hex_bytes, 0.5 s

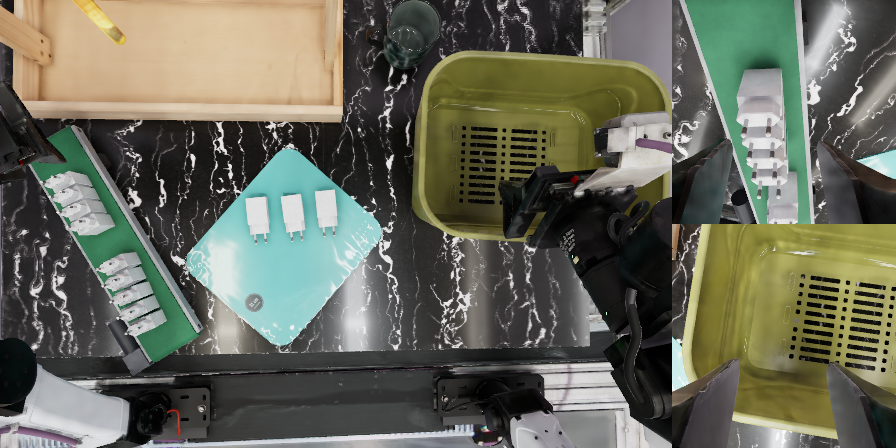R 253 459 55, -8 62 78, 99 0 10, 57. L -413 579 98, -9 98 17, 90 1 43, 56. Camera 741, 4 100 1, 100 -4 0

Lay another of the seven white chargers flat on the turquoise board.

8008008008008008005BE7FB79385A7F676F7BF59B
